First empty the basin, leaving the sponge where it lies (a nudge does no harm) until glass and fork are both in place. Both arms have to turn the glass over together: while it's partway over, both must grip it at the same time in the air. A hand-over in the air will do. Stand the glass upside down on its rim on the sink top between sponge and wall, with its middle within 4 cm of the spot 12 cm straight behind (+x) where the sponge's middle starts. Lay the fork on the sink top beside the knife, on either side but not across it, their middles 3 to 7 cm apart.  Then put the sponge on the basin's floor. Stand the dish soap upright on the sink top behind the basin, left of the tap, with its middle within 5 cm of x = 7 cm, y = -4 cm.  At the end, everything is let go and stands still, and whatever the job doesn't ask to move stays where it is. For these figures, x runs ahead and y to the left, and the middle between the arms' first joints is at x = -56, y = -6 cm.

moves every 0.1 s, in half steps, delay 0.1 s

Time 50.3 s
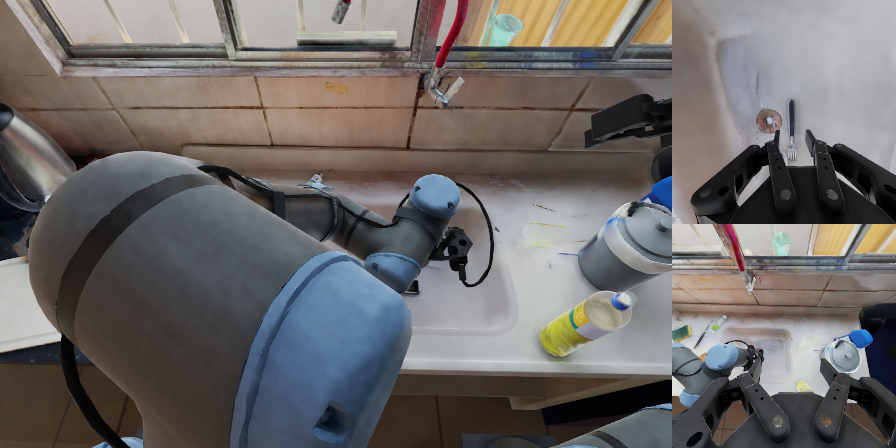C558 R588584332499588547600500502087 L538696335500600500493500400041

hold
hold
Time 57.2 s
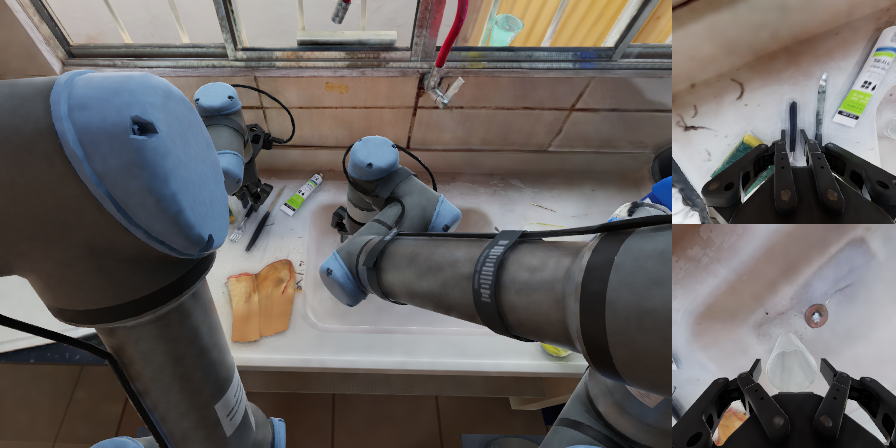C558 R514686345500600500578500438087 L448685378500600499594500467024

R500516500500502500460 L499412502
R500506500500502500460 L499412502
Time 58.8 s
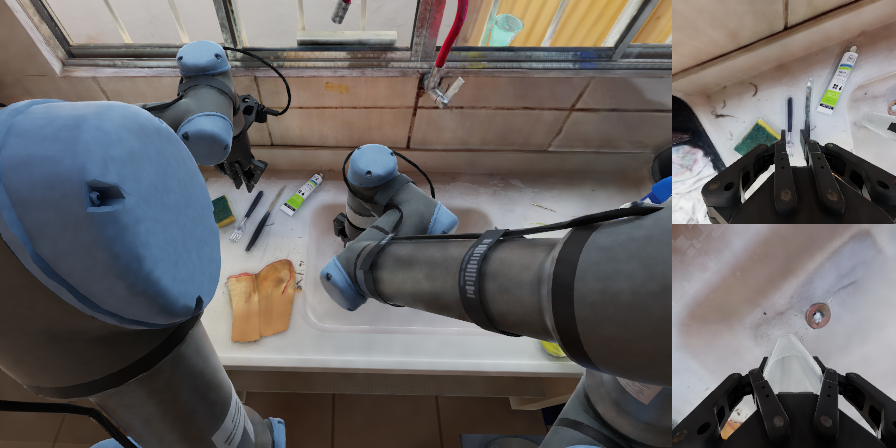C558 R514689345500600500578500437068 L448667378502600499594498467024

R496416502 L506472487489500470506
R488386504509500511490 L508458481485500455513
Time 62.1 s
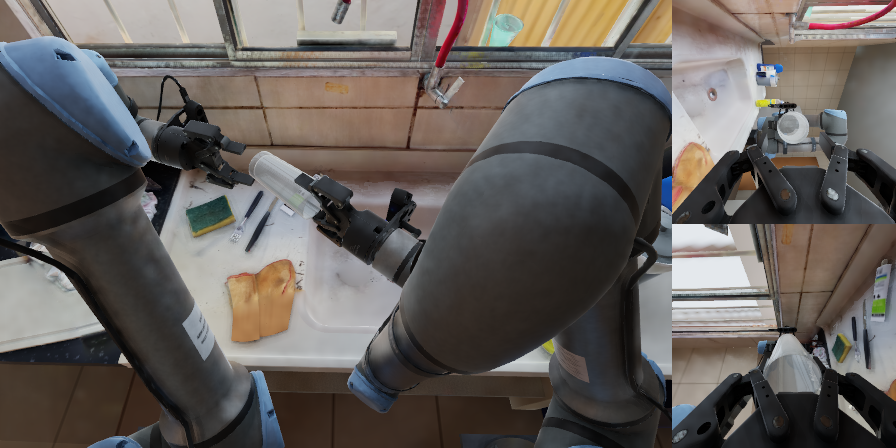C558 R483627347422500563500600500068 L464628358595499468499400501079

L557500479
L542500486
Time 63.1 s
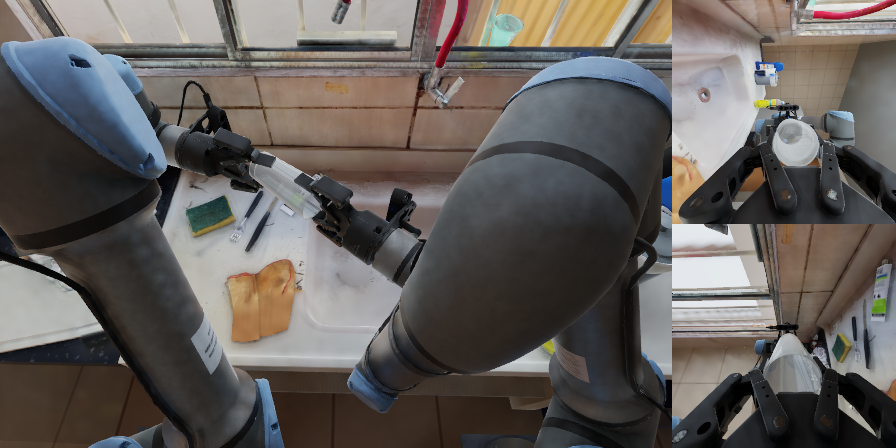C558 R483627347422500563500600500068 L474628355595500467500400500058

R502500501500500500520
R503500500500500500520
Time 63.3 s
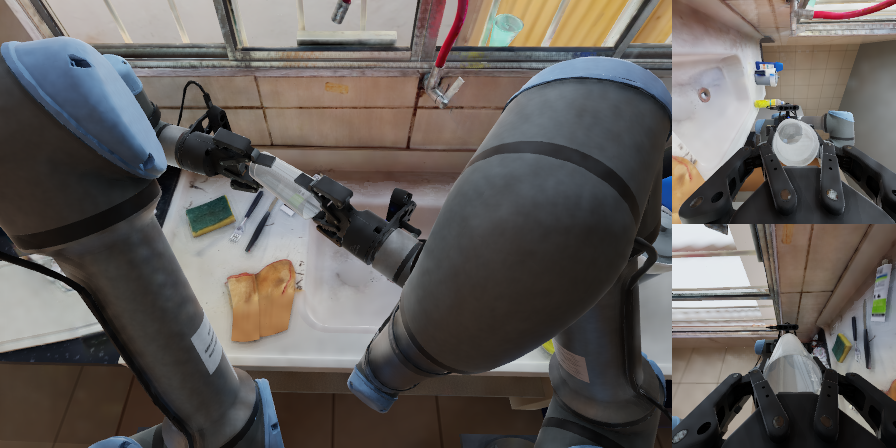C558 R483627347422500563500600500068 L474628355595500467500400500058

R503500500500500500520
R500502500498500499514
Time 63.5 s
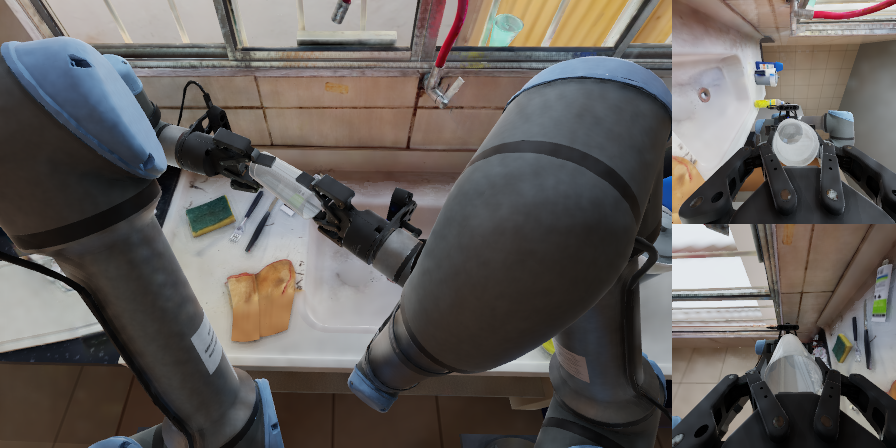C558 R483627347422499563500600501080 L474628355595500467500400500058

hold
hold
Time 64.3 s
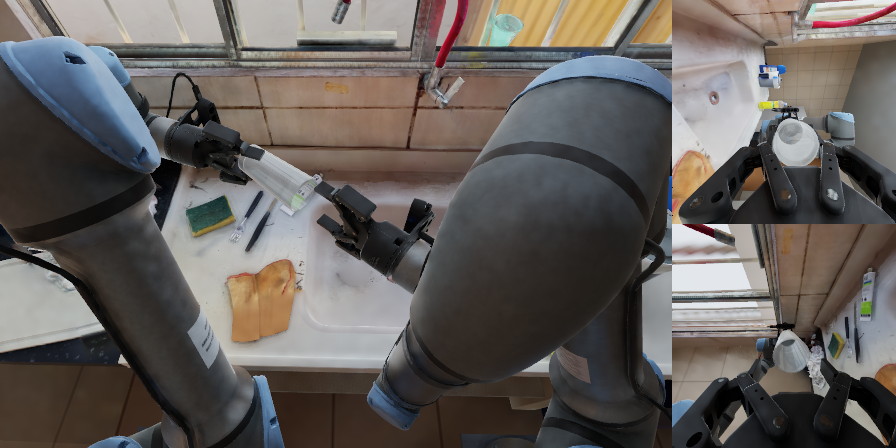C558 R492628341423501564501600499088 L467629361595505468504400497058

R598508501477528474500 L439528552530492551490
R592508512476528475500 L442526550532490555490
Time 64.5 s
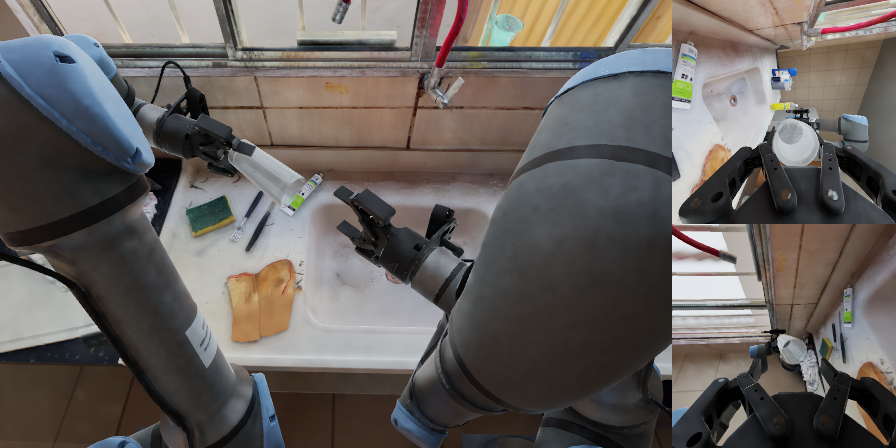C558 R501628339428510569508599493088 L462631366594519471517402490058

R588508518475530473500 L442528547532490555490
R589508516475530473500 L444528548532490555490
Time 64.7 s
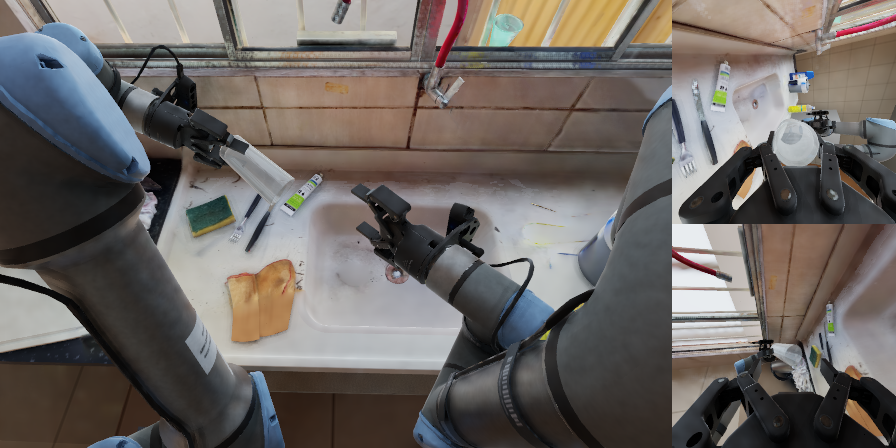C558 R509629341436521574515598484088 L456634370590538477534408481058

R589508516475530473500 L441528549532492555490
R589508516474530474500 L441526549532492555490
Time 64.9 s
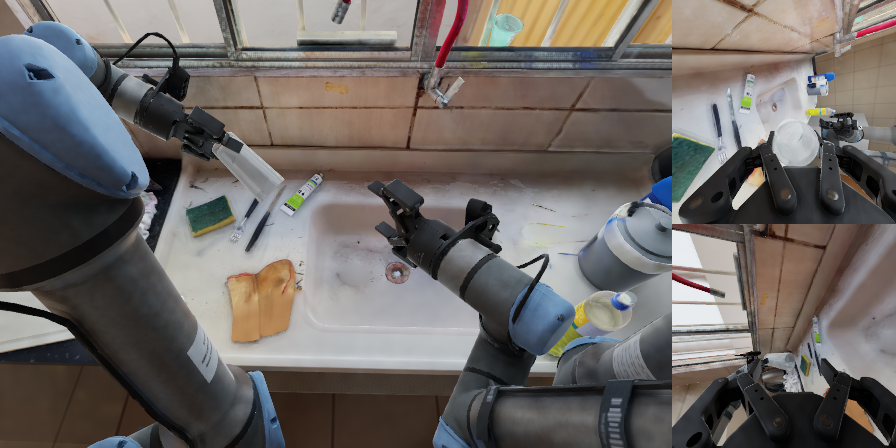C558 R517630342445533577521594475088 L451637375582555484550417473058

R588508514475530473500 L444526548532492555490
R586504510475532473500 L444526548533490553490
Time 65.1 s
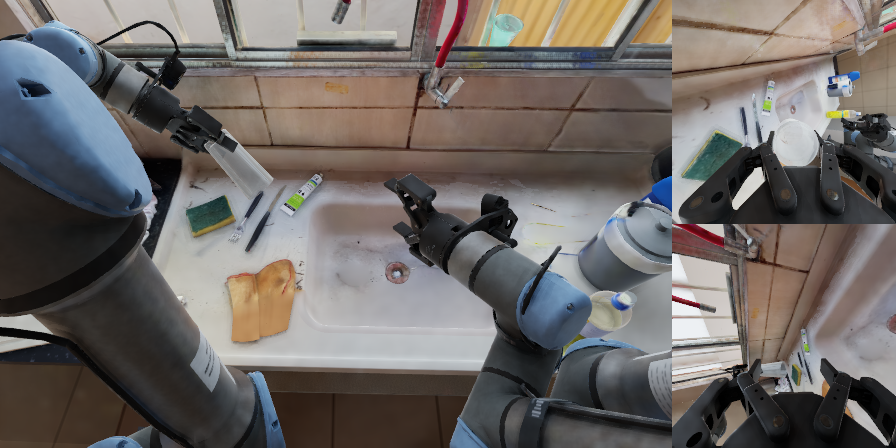C558 R525631343456543579527590465088 L445640379572569492564430467058

R586506503474532471500 L444526548535492554490
R587506495474532471500 L441526549534490556490
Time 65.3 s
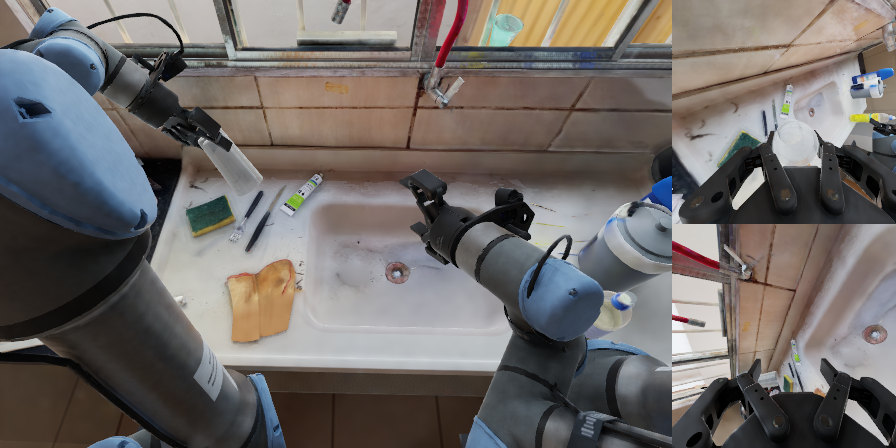C558 R532632344468553579531584456088 L440643383559581502575446463058

R585506487474532471500 L445526547532492552490
R582506482474532471500 L449526545530492548490
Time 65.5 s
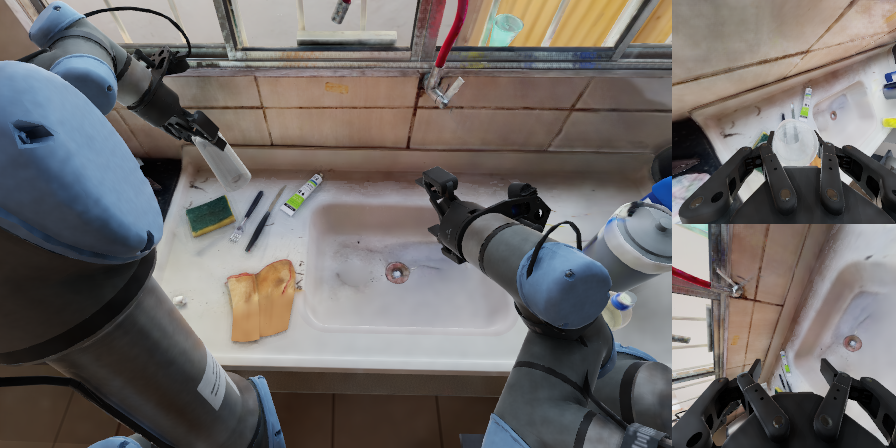C558 R540633344481562576533577445088 L435645388544589512584464460058

R584506471470536469500 L456532538524494542490
R590508463470538466500 L461540534522494538490
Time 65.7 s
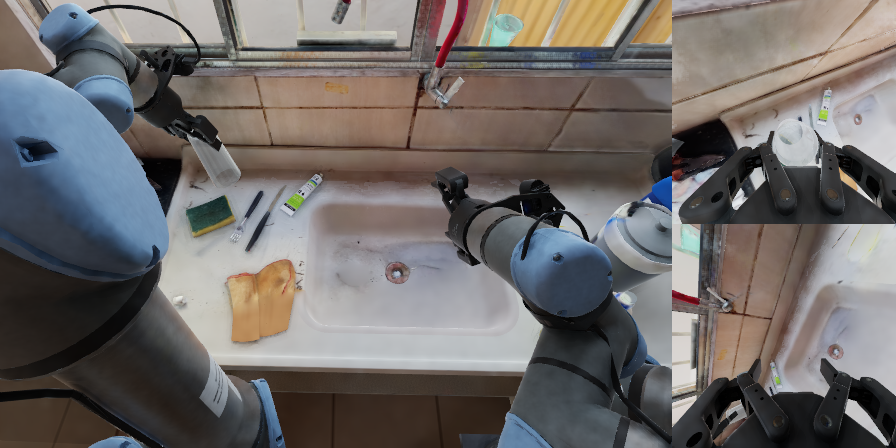C558 R548634342495570572534569436088 L430648392530593521589480459058

R595506450468540462500 L474558523516496526490
R593508441466542461500 L481572516512496518490
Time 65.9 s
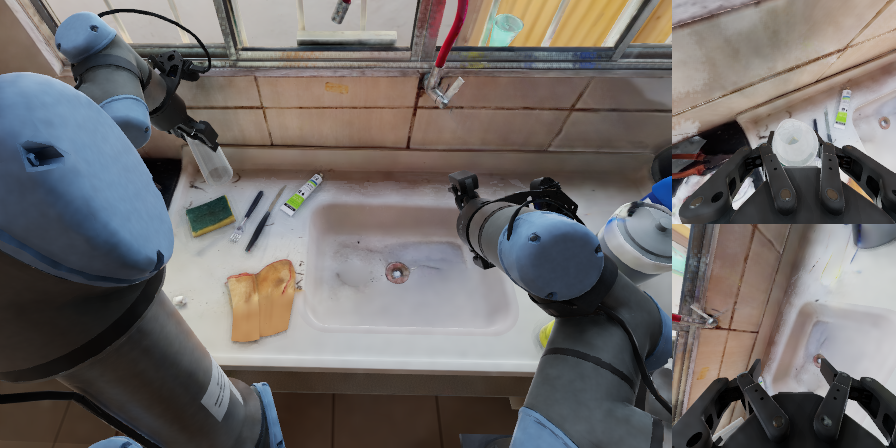C558 R556634338512576564532558425088 L427652395519594528592493460058

R589506430465542463500 L493562507504498508490
R588508425465542463500 L498546503
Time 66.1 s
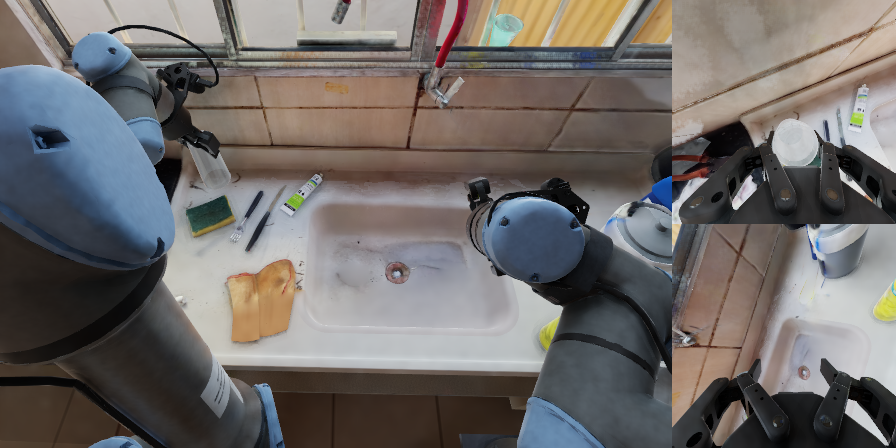C558 R565635332529580553528546416088 L425658396514594531592499461058

R583508417465540463500 L502528501
R581508413465542463500 L502526501
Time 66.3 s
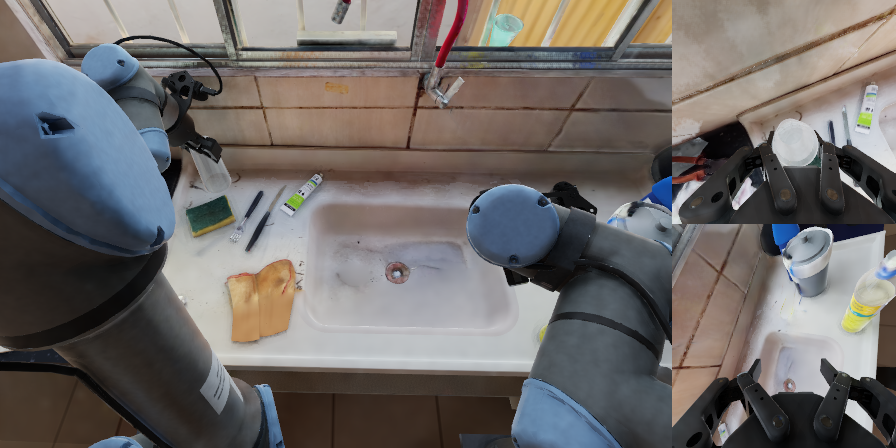C558 R573636326544581539522533408088 L425662396513594531592500461058

R578506408467540464500 L502514501
R578506408467540464500 L503506500
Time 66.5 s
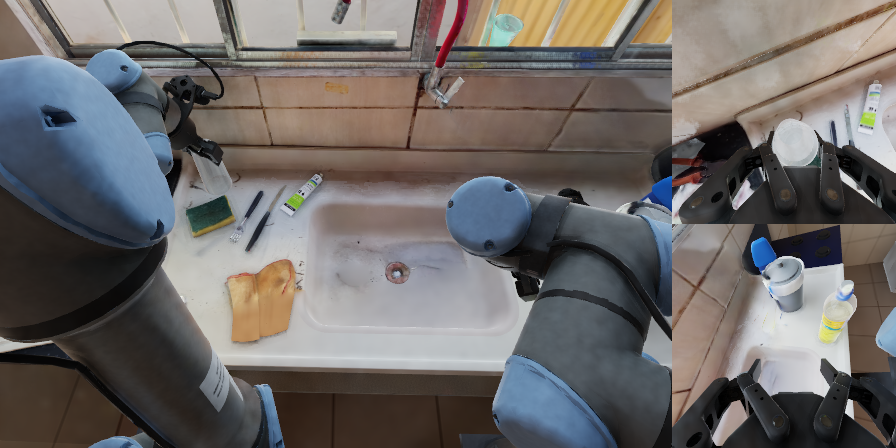C558 R580637318558578524513521403088 L425664396513594531592500461058

R567504420472534468500
R556504432475530473500
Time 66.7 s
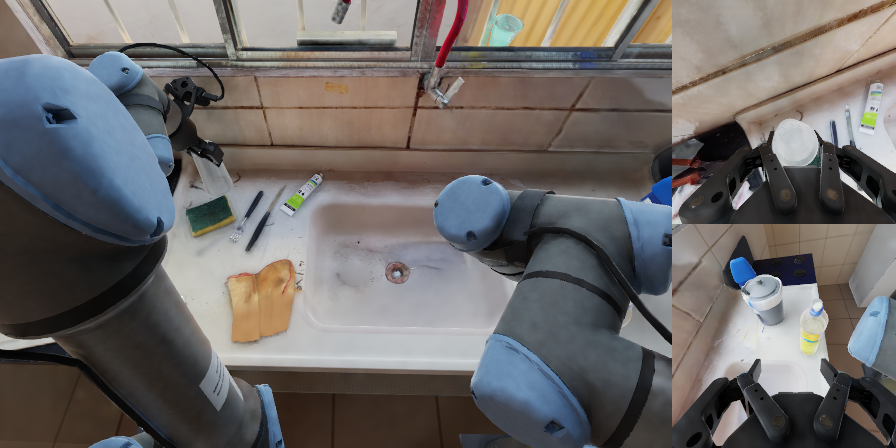C558 R587637309568573509503510401088 L425664396513594531592500461058

R537502455484520481500
R525500469489514487500
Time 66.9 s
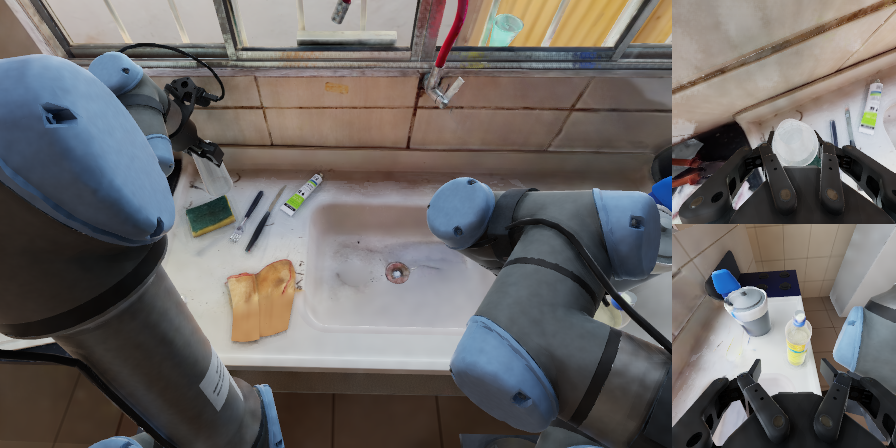C558 R591638304574567498494503400088 L425664396513594531592500461058

R509500487495506494500
R505500493
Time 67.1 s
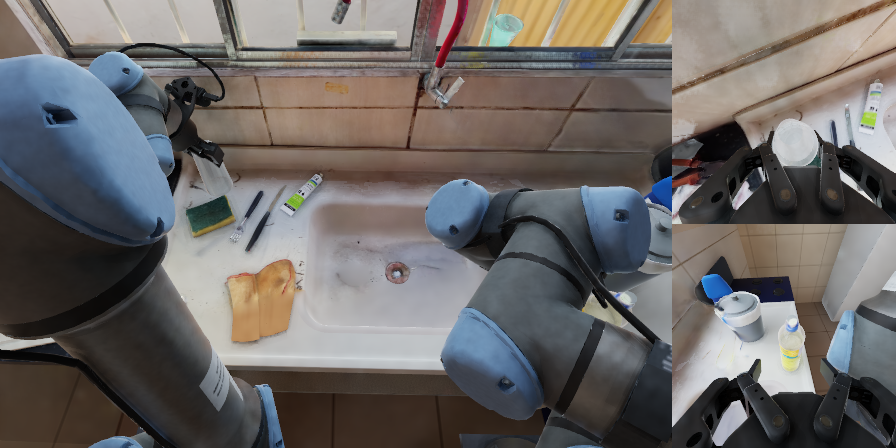C558 R593638301576565493491501400088 L425664396513594531592500461058

hold
hold
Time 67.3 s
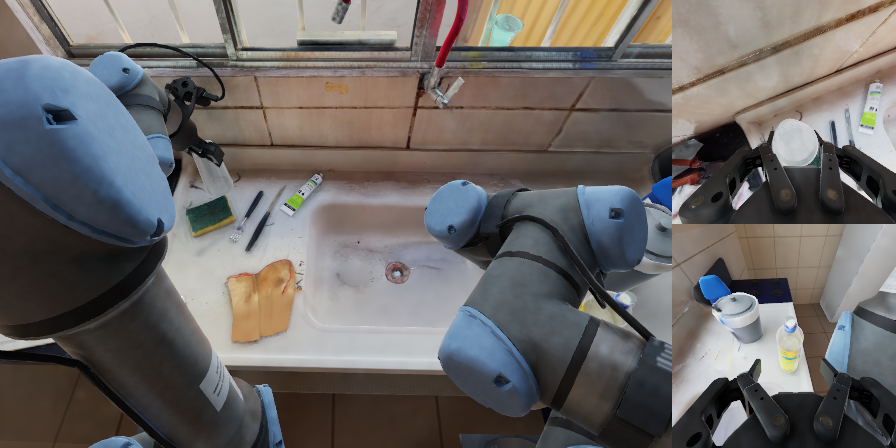C558 R593638301576564493490500400088 L425664396513594531592500461058

hold
hold
L500500500500500500522
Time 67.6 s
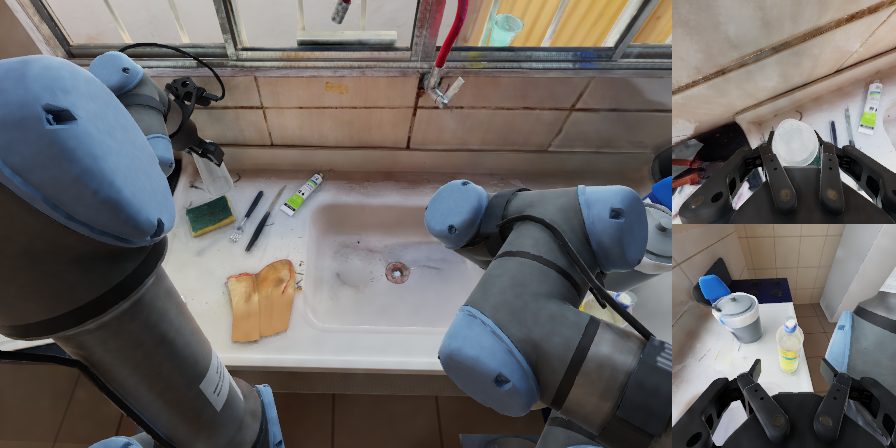C558 R594638301576564492490500400088 L425664396513594531592500461058

L500500500500500500522
L500500500500500500522
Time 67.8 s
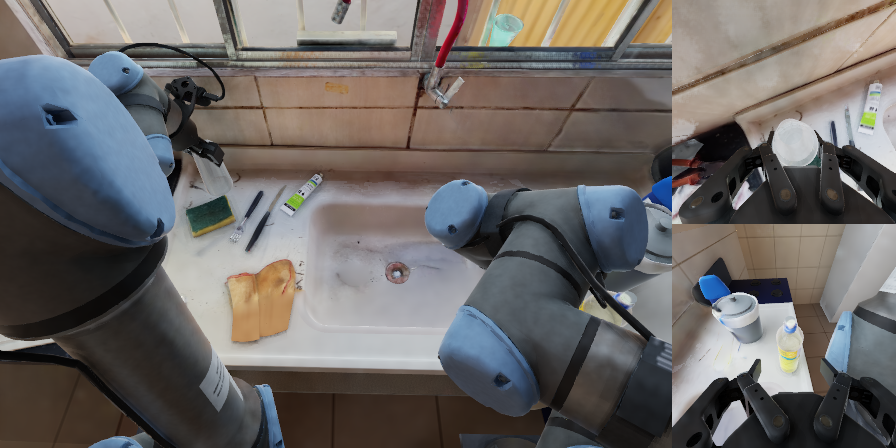C558 R594638301576564492490500400088 L425664396513594531592500461061

L500500500500500500514
hold
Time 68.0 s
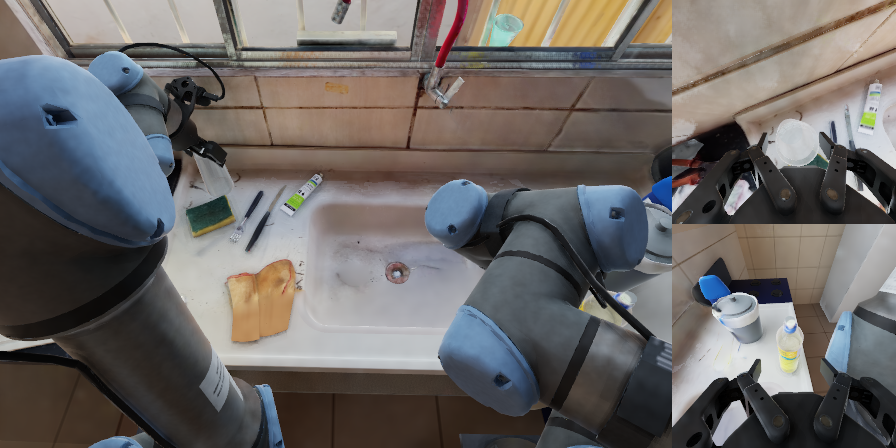C558 R594638301576564492490500400088 L425664396513594531592500461079

hold
hold
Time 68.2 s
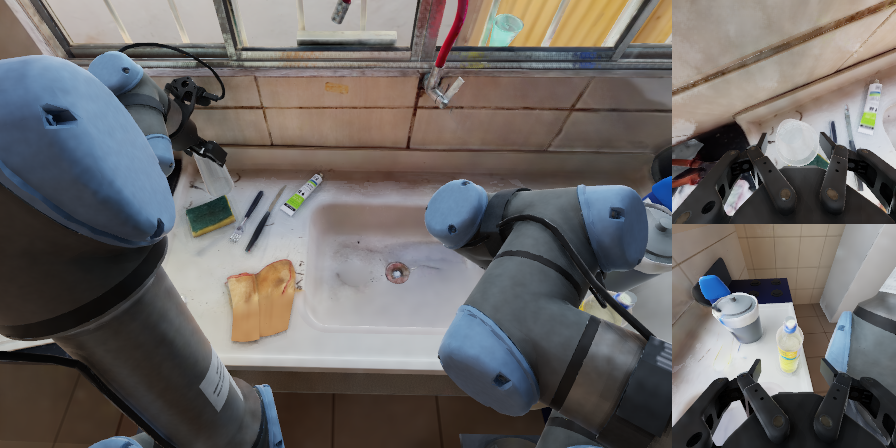C558 R594638301576564492490500400088 L425664396513594531592500461079

L500490500
L498480499
L500450500
L499428502
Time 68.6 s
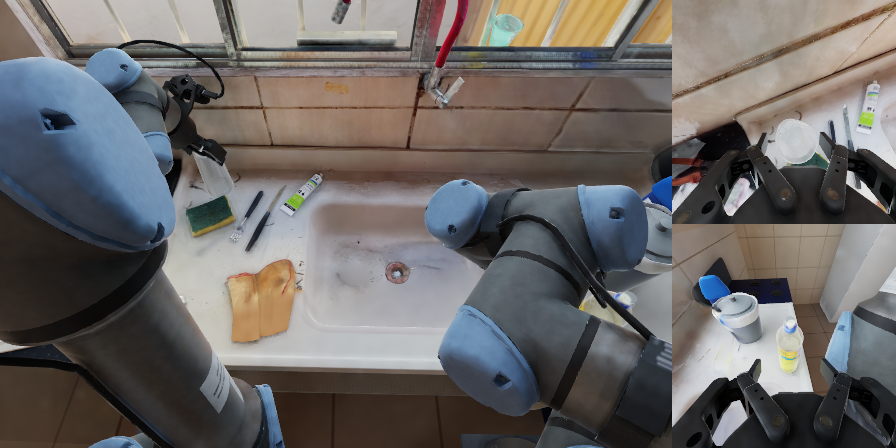C558 R594638301576564492490500400088 L425662396513594531592500461079

L497416493500508500500
L500424483500514500500
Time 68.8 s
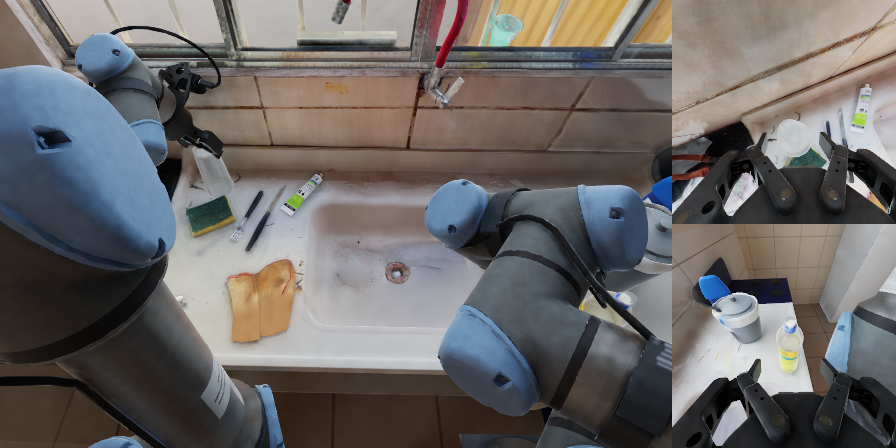C558 R594638301576564492490500400088 L425655396513594531592500461079

L499452460500532500500
L498474444500542500500
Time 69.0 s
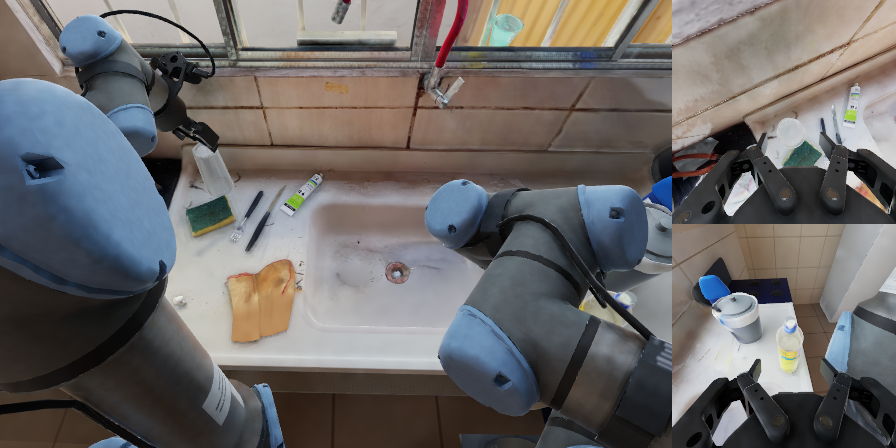C558 R594638301576564492490500400088 L425649394515594530590500455079

L495500428500556500505
L498508423500558500505
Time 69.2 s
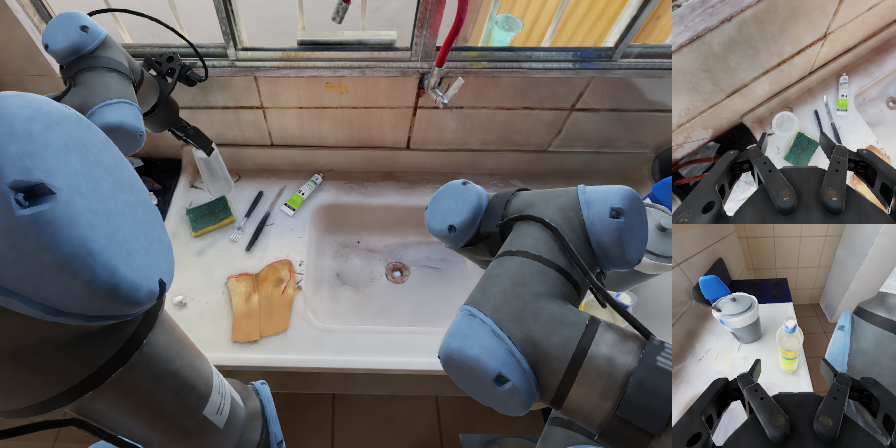C558 R594638301576564492490500400088 L425647389520594528582500443079

L498526423500560500507
L498536423500558500500
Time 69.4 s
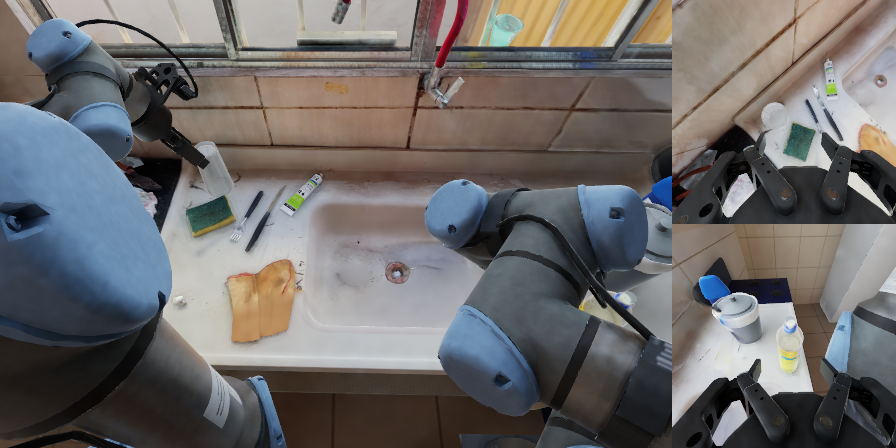C558 R594638301576564492490500400088 L425648382524594524570500429084

L497566439500546500500
L499588453500536500500
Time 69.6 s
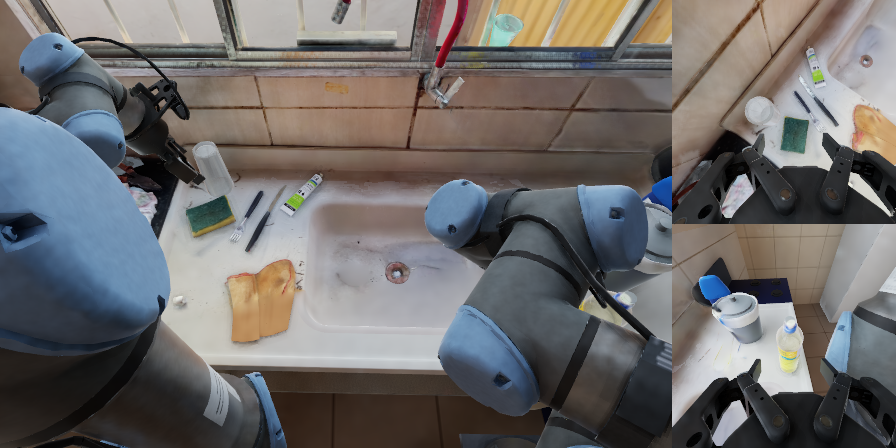C558 R594638301576564492490500400088 L425652375528594519556500417087

L499600477500518500500
L499594492498508499500
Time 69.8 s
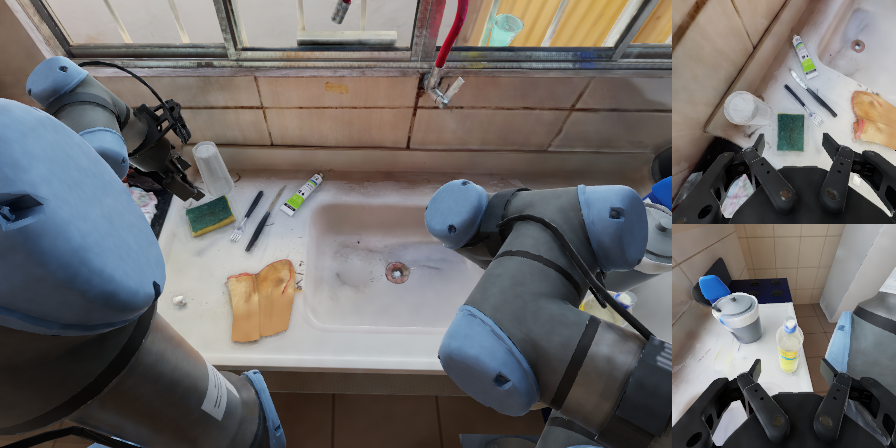C558 R594638301576564492490500400088 L425660371530594517548500412087

L497568500
L498548499
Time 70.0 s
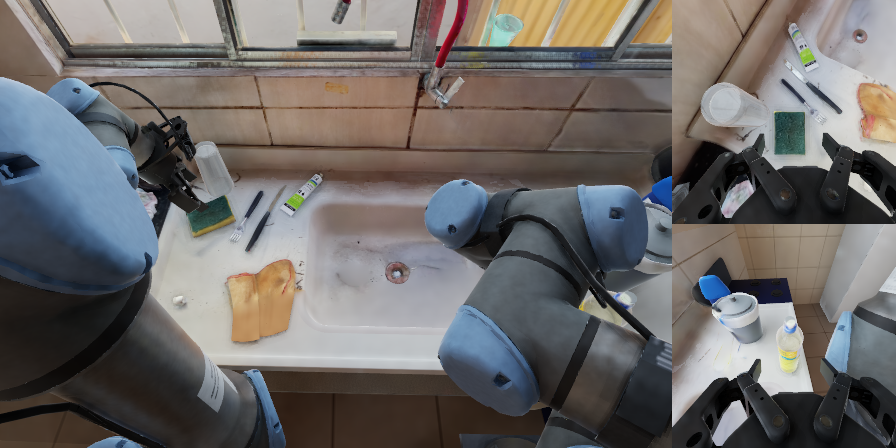C558 R594638301576564492490500400088 L425668371530594516546500411087

L500522497
L498510499
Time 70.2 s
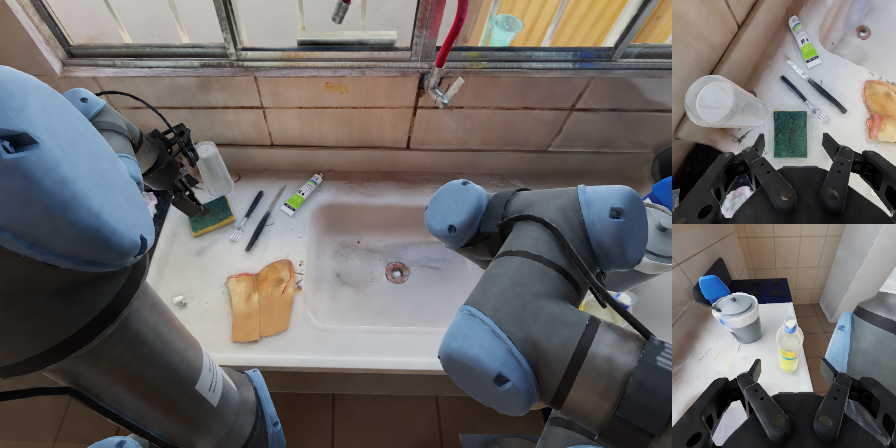C558 R594638301576564492490500400088 L425671371531594516546500411087

hold
hold
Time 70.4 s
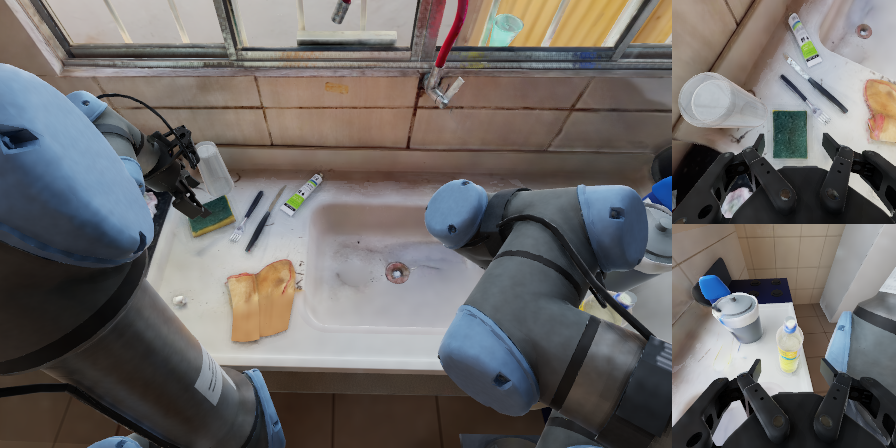C558 R594638301576564492490500400088 L425672371531594516546500411087

L500510500
L499520502
L499542502
L500558503500502500500
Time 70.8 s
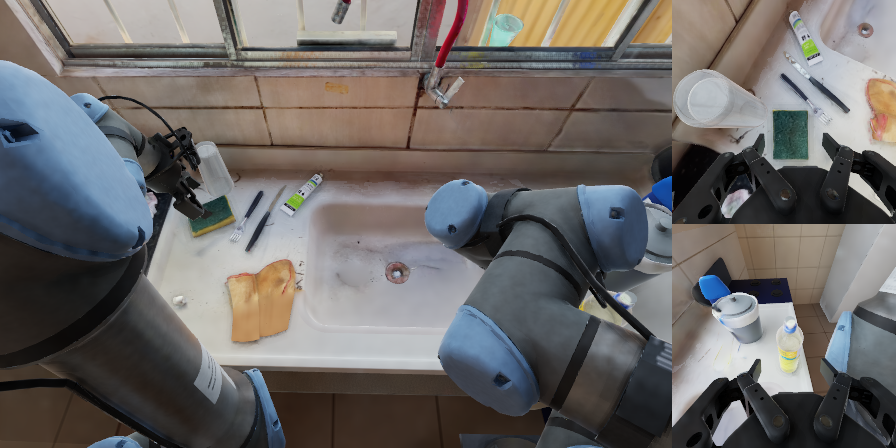C558 R594638301576564492490500400088 L425674371531594516546500411087

L502564501
L502558504
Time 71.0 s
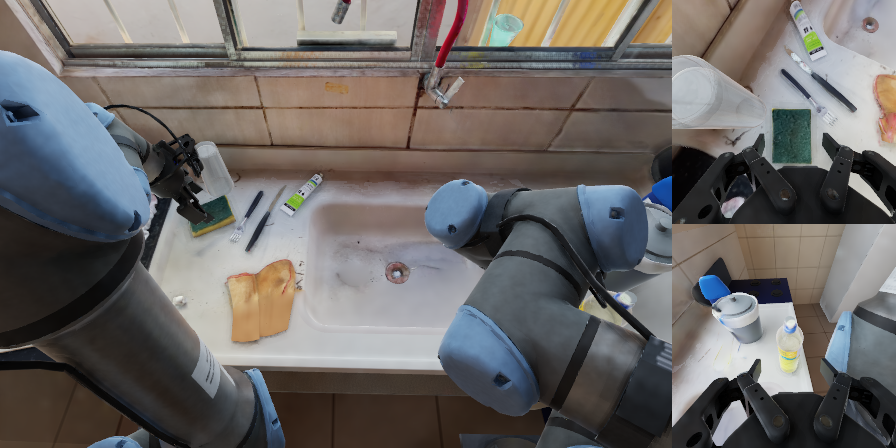C558 R594638301576564492490500400088 L425679371531594516546500411087

L502544501
L502534501
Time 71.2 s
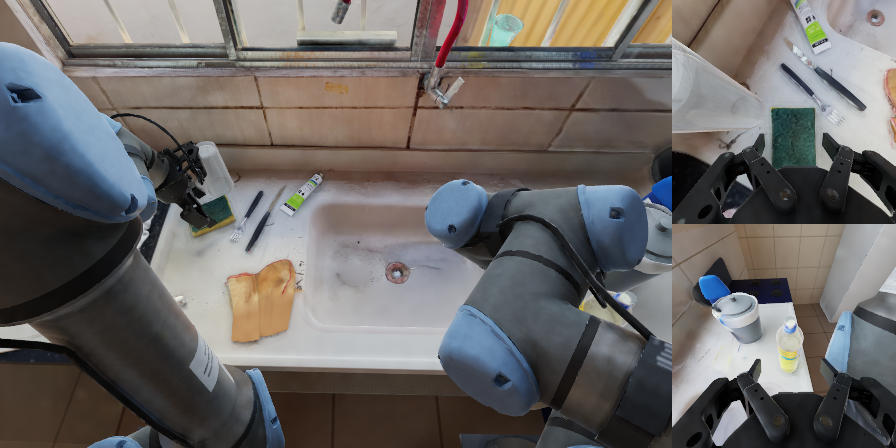C558 R594638301576564492490500400088 L425684372531594516545500411087

L501518498500500500460
L501508498500500500460
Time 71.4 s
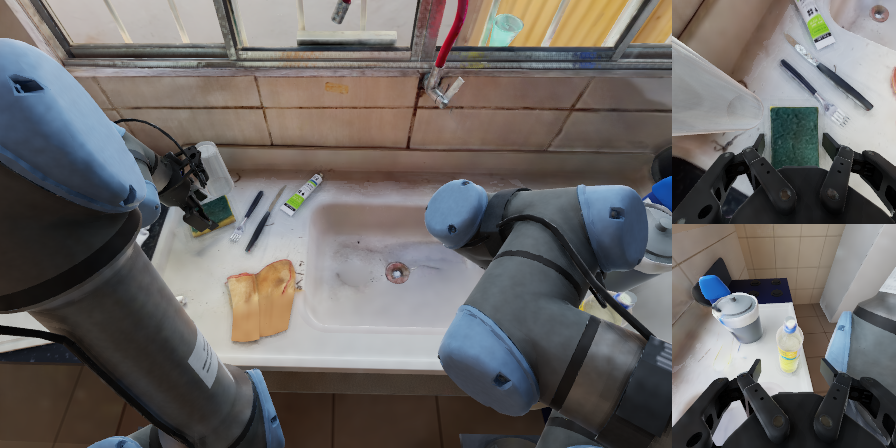C558 R594638301576564492490500400088 L425686372531594515545500411086

L501500498500500500460
L500500500500500500460
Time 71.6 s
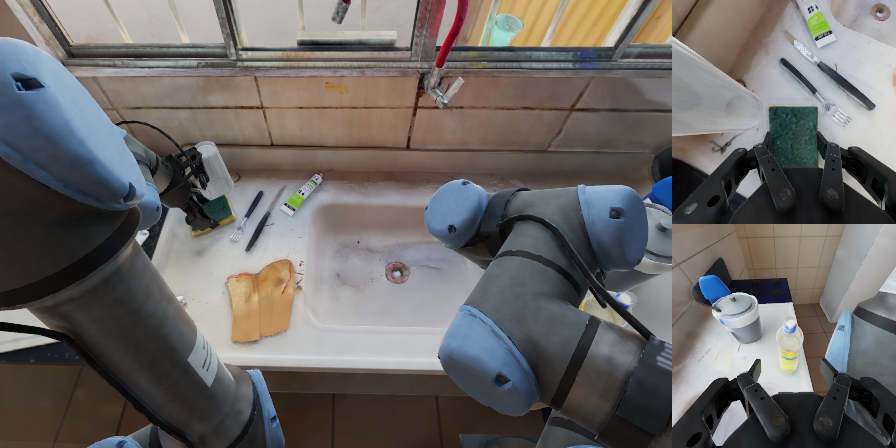C558 R594638301576564492490500400088 L425687372531594516545500411065

L501500498500500500460
L500500500500500500460
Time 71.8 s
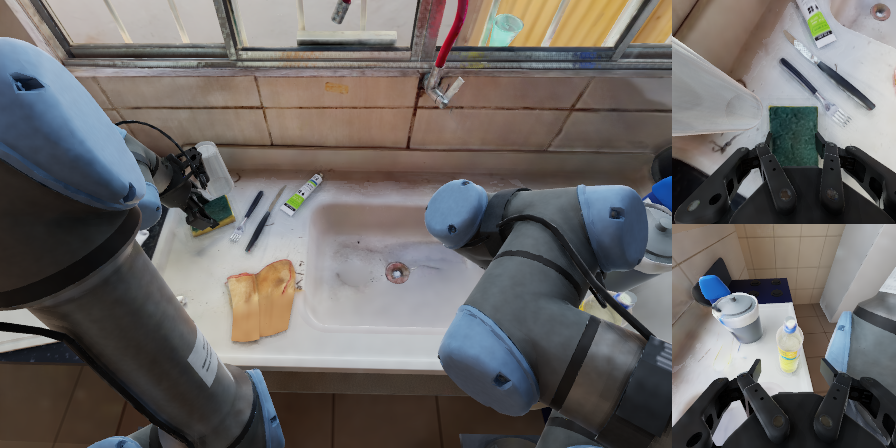C558 R594638301576564492490500400088 L425687372531594516545500411063

R508506499 L501488498500500500460
R517514497 L500476497
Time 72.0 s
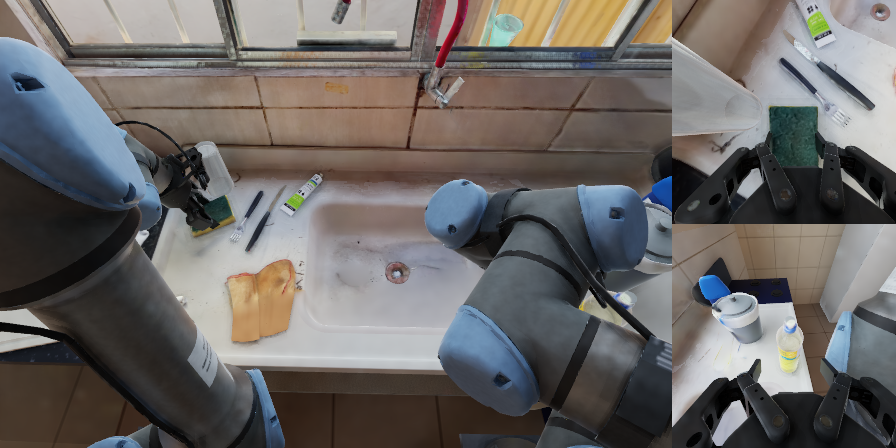C558 R594638301576564492490500400088 L425687371531594516545500411063

R536532494 L503446495
R549546493 L505426493
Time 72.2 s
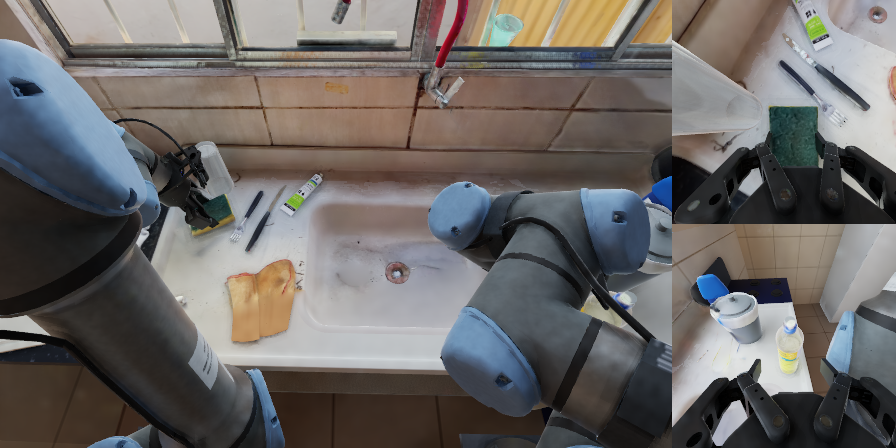C558 R595639301576564492490500400088 L426684371531594515545500411063

R562556492 L530424485
R563556491 L553440477
